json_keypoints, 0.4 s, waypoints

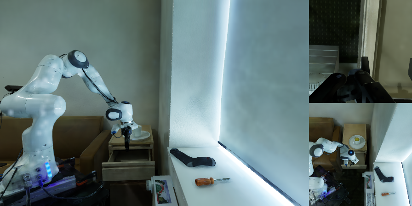R 511 -34 377, 6 6 -100, 72 68 9, 50. Camera -210 -839 844, 79 60 -13, 61 -79 -1
{"arm": {"points": [503.1, -41.8, 496.7, 485.3, -58.4, 374.0, 536.1, -10.3, 380.3]}}

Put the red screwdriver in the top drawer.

{"arm": {"points": [478.6, -192.9, 568.3, 457.6, -219.5, 447.3, 509.5, -165.6, 449.6]}}
